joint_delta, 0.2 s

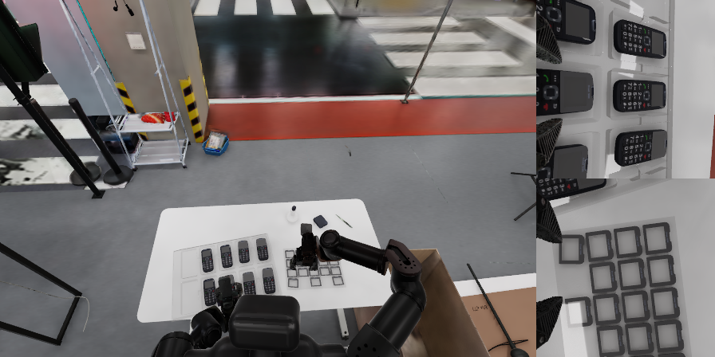R joints -86 -50 103 -104 -158 26 -70, 398 -177 109, 2 -2 -100, -10 -99 2, 59. L joints 14 31 -29 -129 55 30 66, 361 163 36, 69 15 -71, 22 -98 1, 60. Camera -55 1 1279, 65 -2 -76, -3 -100 1

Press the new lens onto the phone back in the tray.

R500500500500500500500501 L483498509502516512501466
